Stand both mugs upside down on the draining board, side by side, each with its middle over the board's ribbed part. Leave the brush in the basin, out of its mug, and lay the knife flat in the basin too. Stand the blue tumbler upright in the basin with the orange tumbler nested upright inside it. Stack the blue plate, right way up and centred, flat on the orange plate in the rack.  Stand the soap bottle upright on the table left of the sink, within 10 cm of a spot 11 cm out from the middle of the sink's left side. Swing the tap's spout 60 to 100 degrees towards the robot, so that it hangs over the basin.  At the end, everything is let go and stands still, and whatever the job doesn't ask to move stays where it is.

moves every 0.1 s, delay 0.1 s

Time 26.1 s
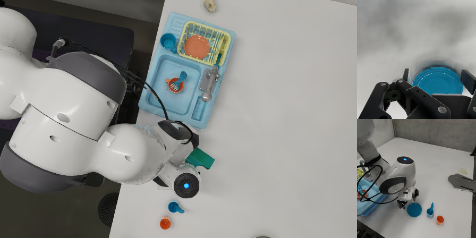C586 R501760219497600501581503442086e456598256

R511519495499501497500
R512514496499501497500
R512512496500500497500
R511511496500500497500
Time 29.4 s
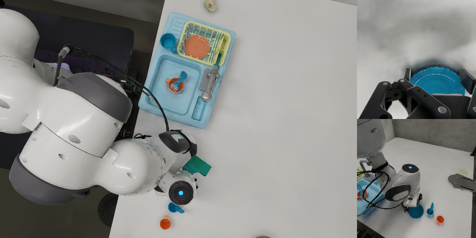C586 R500765212500600500581500441082e456604250

R498499500500500500487
R499499499500500500487
hold
hold
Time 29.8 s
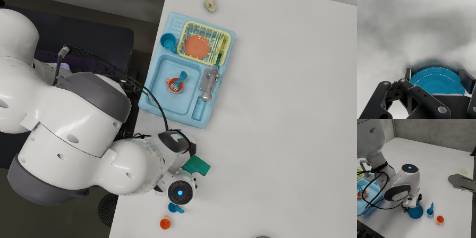C586 R499765212500600501581500441082e455603250

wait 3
R498493501
R496486503
R496475503
R495466503
R494452505501498501490
R491442507501498502490
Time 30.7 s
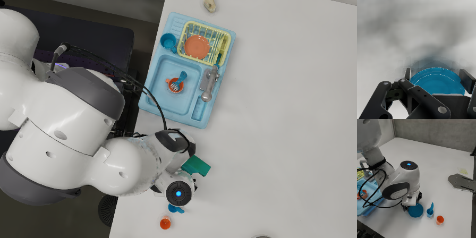C586 R499758213502600500581499441082e452596252

R489430517502497502490
R488421528502496502490
R487425547503495503490
R486431562503495503490
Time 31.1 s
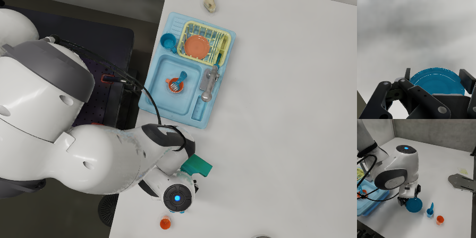C586 R499741216502600502583500444082e444585258

R482450575502496503490
R478466582502497502490
R474481585502498502490
R473490586502498502490
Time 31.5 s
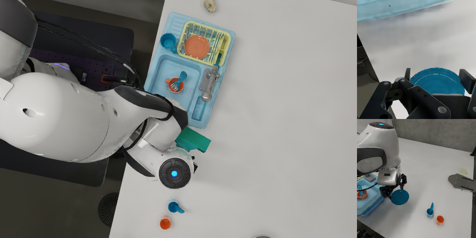C586 R495727238500600505587503450081e433572270

R479492584502499500490
R486492583501499499490
R494491582501500498490
R501491583502500498490
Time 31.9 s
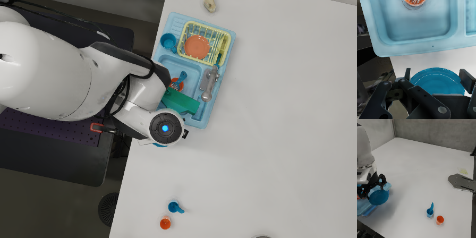C586 R487725264496600508589507455081e427567279

R510491583502500498490
R516491582502499498490
R525492581502499498490
R531493580503500498490
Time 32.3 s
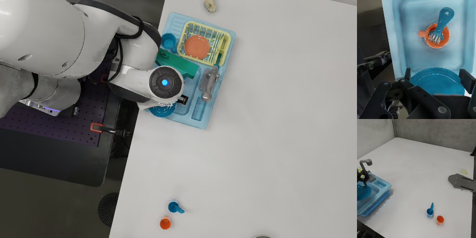C586 R488723289496599509591507460081e425565287

R542494578504500498490
R550496578504500499490
R555500577505500500490
R558505578505500502490
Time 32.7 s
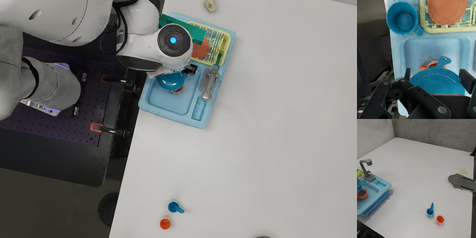C586 R496720312499599511593505464081e427566292

R559512577505499503490
R560518576504499503490
R554531567504499503490
R547543558503499504490
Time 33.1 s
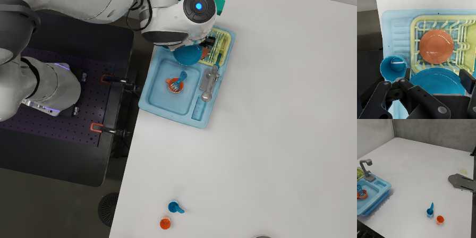C586 R510719333500599515595505468081e436571297

R534547539502500504490
R524547523501501504490
R518535511500502502490
R515523506
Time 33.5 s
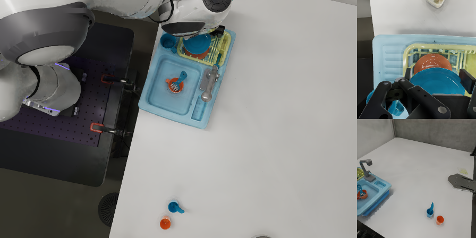C586 R517730344496598518595509471081e448580300

R514513505
R513508505
R512506505
R511507505
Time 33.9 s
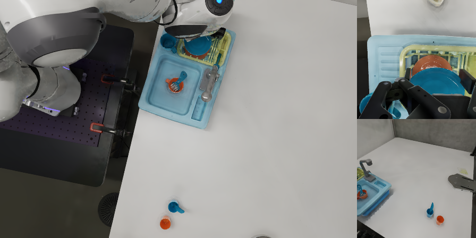C586 R518732344496598518595509471081e451582300

R509507505
R506507504
R504506502
R502503500
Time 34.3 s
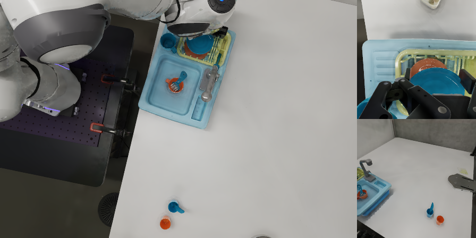C586 R520733345497598517595508469081e452584302

hold
R500498499
R499497499
R498498499
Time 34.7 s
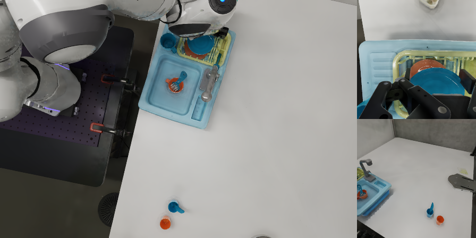C586 R521734345497598517595508469081e453585302

R498498499
R498498499
R498498499
R498498499
R498498499
R498504499
R499511499
R499518499
R499524499
R499529499
R500530499
R501529500
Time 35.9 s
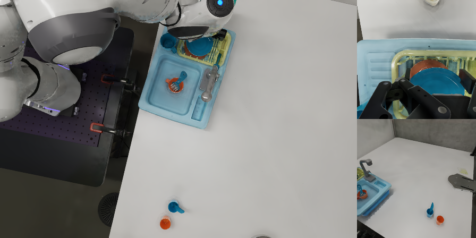C586 R520740345497598517595508468081e455587302

R501527501
R502524501
R502522502
R503517502
